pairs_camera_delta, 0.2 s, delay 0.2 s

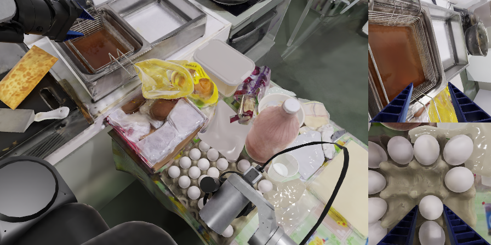R 170 243 762, 30 19 93, 68 65 -35, 46. L -308 -303 718, 34 -27 90, 70 -57 -43, 64. Camera 821, 0 -48 -88

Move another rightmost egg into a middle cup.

R: position x=-3 y=-3 z=-13 rotation rx=+0.0 ry=-0.1 rz=+0.0 grip=+15 | L: position x=+0 y=+0 z=+0 grip=+1
